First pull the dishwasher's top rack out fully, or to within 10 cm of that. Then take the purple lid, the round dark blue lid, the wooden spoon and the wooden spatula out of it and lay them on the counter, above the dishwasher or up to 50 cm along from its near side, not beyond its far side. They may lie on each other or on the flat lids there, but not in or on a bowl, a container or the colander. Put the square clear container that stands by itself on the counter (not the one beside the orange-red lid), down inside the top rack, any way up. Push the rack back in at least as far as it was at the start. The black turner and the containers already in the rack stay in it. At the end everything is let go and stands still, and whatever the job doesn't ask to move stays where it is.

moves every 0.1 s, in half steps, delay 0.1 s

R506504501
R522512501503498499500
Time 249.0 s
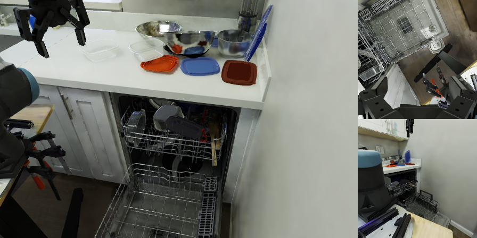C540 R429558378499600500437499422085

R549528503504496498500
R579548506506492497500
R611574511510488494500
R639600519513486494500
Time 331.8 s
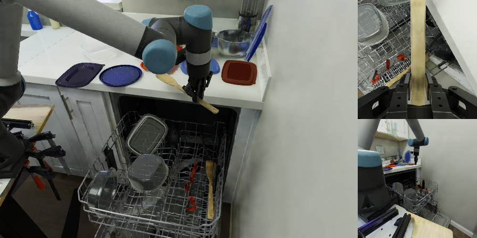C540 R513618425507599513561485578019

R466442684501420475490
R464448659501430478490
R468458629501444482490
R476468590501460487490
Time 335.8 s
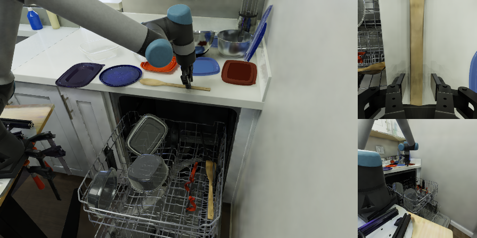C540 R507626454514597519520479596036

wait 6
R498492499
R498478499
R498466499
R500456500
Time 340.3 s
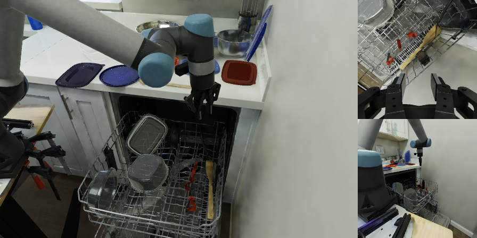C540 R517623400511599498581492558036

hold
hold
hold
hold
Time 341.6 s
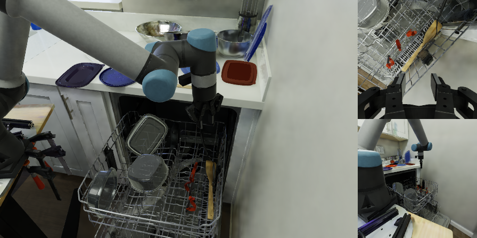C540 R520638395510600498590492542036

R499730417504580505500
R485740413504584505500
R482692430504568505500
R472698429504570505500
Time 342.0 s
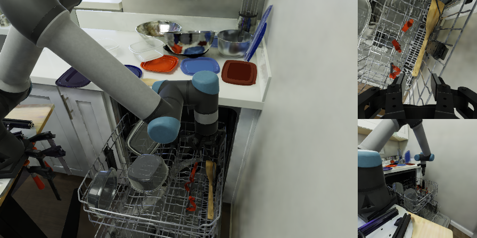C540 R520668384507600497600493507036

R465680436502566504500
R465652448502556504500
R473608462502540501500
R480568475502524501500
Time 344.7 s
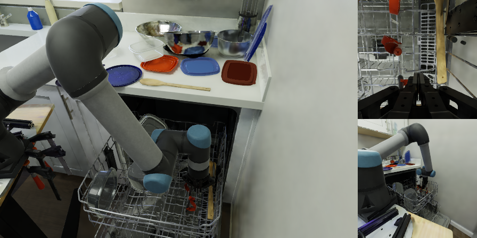C540 R515703376503600497598496480001

R503548499
R503544499
R505542499
R508540498497498501499
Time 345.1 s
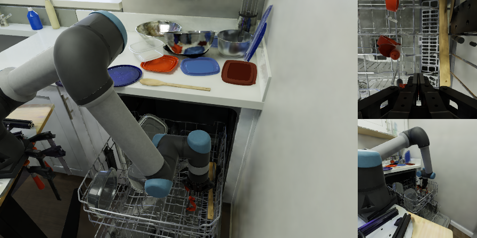C540 R514709376502600496598497480001

R511540497
R511538497497496501499
R510530499
R513524498
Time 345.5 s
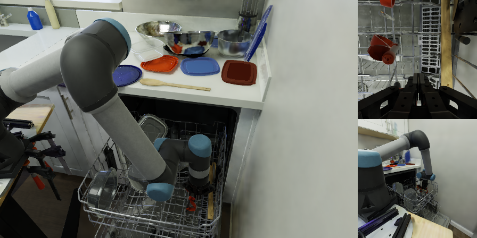C540 R515713375502600495598497480001

R514518499
R517516498499496497499
R519514499500496496499
R519514499500494496499
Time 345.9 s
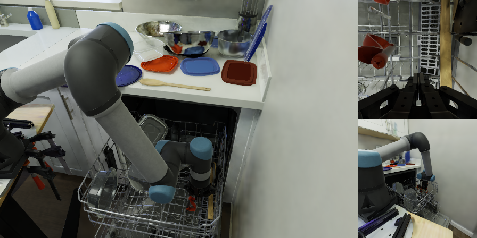C540 R517716375502600495598497482001

R520514498501494494499
R520514498501496494499
R520514498501496494499
R517510498
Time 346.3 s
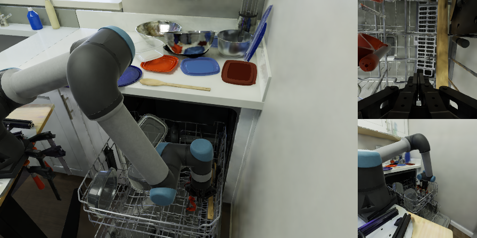C540 R518717375504600495598495483001

R515510497
R514508499500496496499
R514508499
R514508499
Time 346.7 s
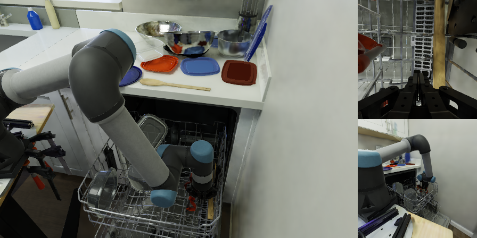C540 R520719374506600495599493485001

R513508498
R513508498
R513506498500498496499
R512506500
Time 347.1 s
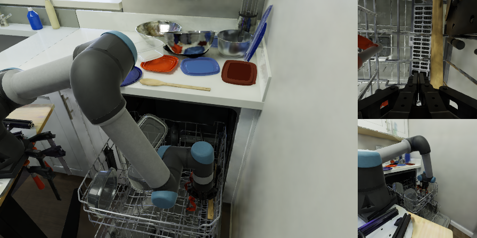C540 R521720374507600495599493485001

R512506500
R510504499
R510504499
R510504499501498498499
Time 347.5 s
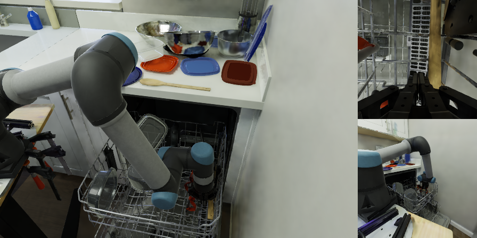C540 R522720374508600495599491486001

R510504499
R510504499
R510504499501498498499
R509504501
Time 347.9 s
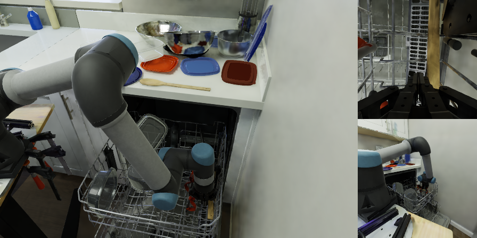C540 R523721374508600496599491486001

R509506501502498497499
R509506501
R509504501
R507502500
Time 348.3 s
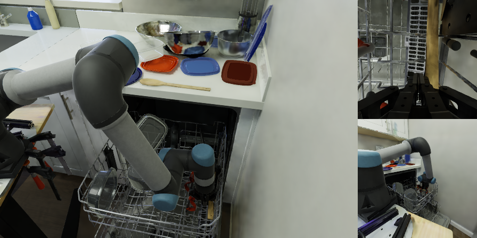C540 R523721374509600496599490487001

R505502499
R504500500
R504500500
R504500500
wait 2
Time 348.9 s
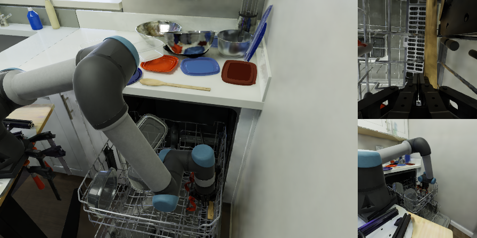C540 R524722374510599497599490487001

R503500499499500497539
R504502500498500496539
R504502500499500495539
R504504500497500494539
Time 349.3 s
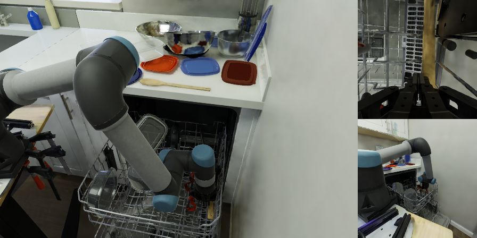C540 R525722374511599496598488487015

R504504500497500494525
R504504500497502494509
R504506500499502495500
R503506502499502495500
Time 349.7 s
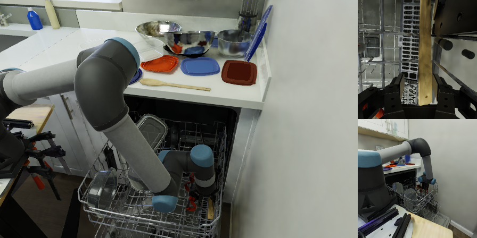C540 R526722373515599495598485487040

R503506502499502495500
R503506502499502495500
R503506502497502494500
R503506502497502494500
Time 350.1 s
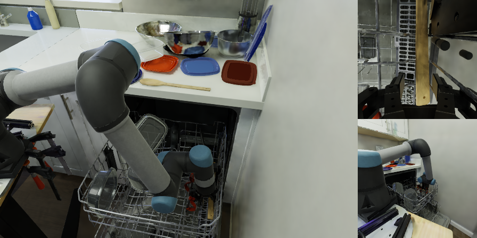C540 R527722373517598495597482486040

R502506504
R501508503
R499508502501500498500
R499510502
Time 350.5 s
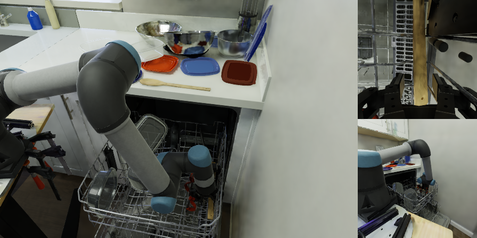C540 R527723373519598494597480486040

R499510502501500498500
R501510503
R499508502
R499506502501502498500
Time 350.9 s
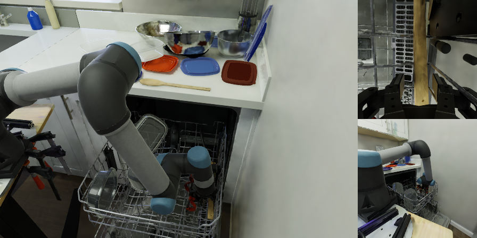C540 R528724373520598494597479486040

R499506502
R499504502
R499506502
R500506500503502499500
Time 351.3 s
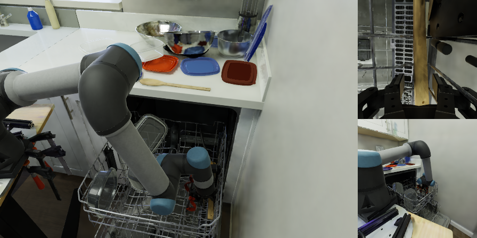C540 R528725374521598494597479486040

R500506500
R502506501
R502506501
R500506500
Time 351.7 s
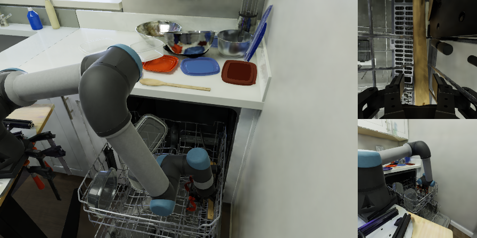C540 R528726374521598495597479485040

R500506500501500498500
R500508500
R500506500
R500504500
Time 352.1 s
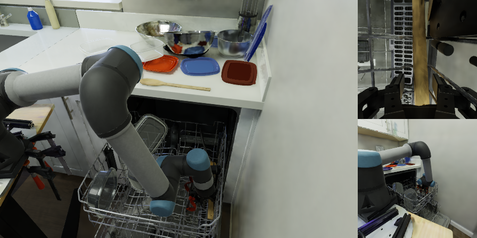C540 R528726374522598496596478485040

hold
hold
hold
R499500502500500500460
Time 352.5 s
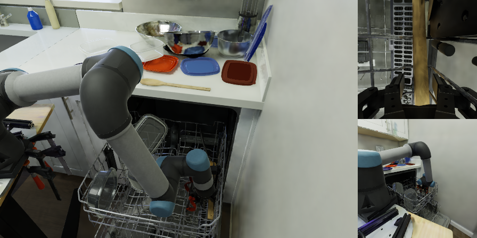C540 R528727374522598496596478485040

R499500502500500500460
R499500502500500500460
hold
R499500502500500500475
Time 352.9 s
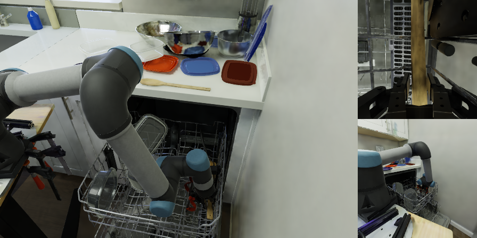C540 R528727374522597496596478485020

R499500502500500500480
R499500502500500500480
R497500501500500500480
R498500499
R500500500
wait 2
R497496501
R497492501501500503490
R496488500
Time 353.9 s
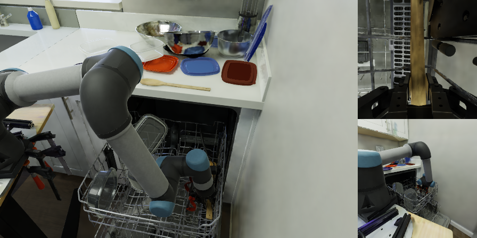C540 R528727374522597496596478485020

R496486500500500504490
R498482499
R498480499500500504490
R498478499
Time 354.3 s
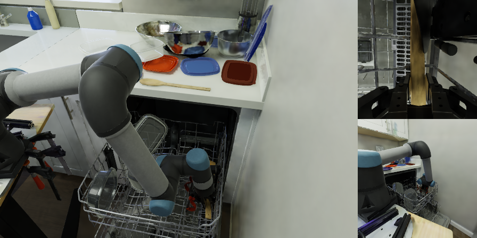C540 R527725374520598496597480485020

R498478499500500504490
R496480500500500507490
R493480500501500510490
R490482501503500511490
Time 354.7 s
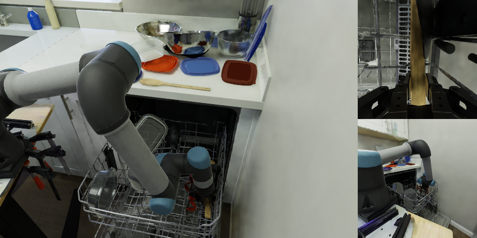C540 R526724374517598496597483485020

R489482503502500513490
R489482503504500514490
R487482502504500514490
R489482503504500514490
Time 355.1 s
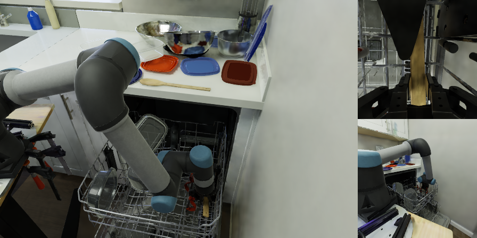C540 R524723375511599497598489485020

R490482501504500514490
R494482503503502511490
R495484504504506509490
R497486505503510506490
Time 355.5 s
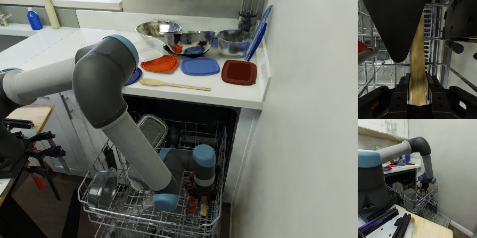C540 R521721375505600499599495484020

R499486506502514504490
R500486507502514504490
R500486507502516501490
R499488509502516501490
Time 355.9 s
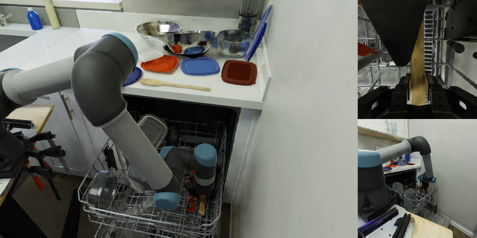C540 R520721376502600500597498478020

R499488509501516503490
R497490510501516503490
R497490510502516504490
R497490510502516504490
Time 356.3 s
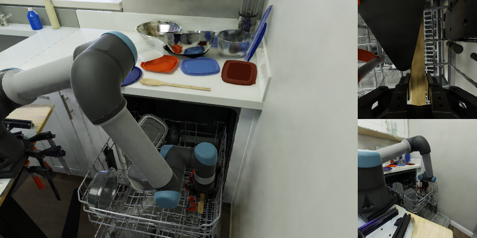C540 R520720377501600500596499471020

R497490510502516504490
R498490508500512500490
R500490504499508495490
R501490503498504492490
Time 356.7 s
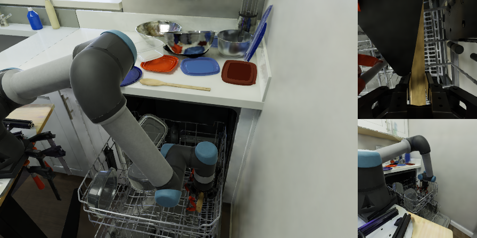C540 R519720378500600501594501466020

R501490503497502489490
R502490501495500488490
R502490501495500488490
R502490501495500488490
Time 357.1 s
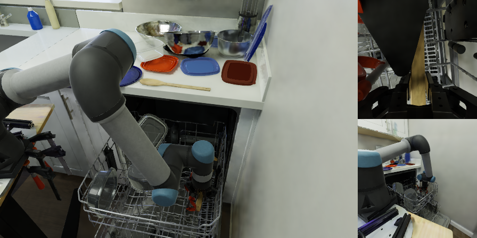C540 R518719379504600499594496466020

R502490501495500488490
R503486499493500489490
R504484500493498489490
R505482499490496490490
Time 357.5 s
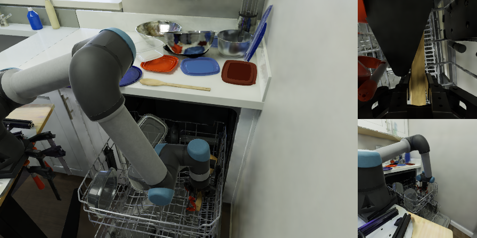C540 R518718379508600497594491466020

R505480499489496491490
R505480499489494491490
R507478500489494491490
R507478500489494491490
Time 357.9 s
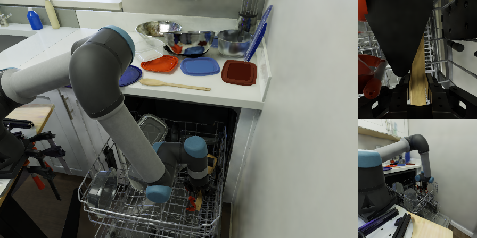C540 R518717378511599493594487468020

R507478500489494491490
R507478500489494491490
R507478500491494492490
R505476499489494496490
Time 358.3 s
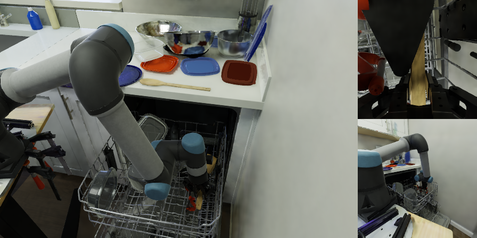C540 R518715378515598489594483471020

R505474496487492499490
R503472495483492502490
R502470492482492503490
R502470492481492505490
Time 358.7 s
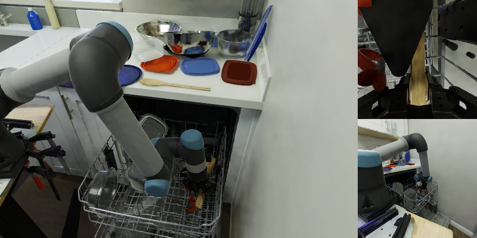C540 R518712378515597483595481475020

R502468492481490505490
R501464491482488508490
R500460488481488510490
R498458487481486512490
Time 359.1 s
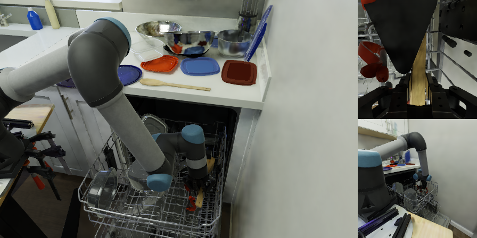C540 R518709377512596476597483480020

R497454485480486514490
R498452483481488512490
R499448481484490512490
R500454484486492508490
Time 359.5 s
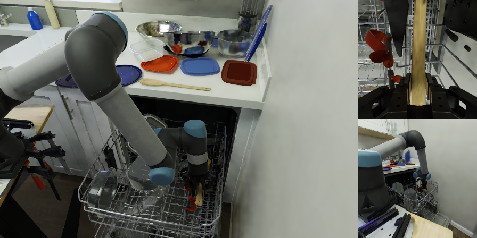C540 R517705375508595470598487486020

R500452484489494507490
R500452484490494506490
R502456485493494505490
R500454484494498503490
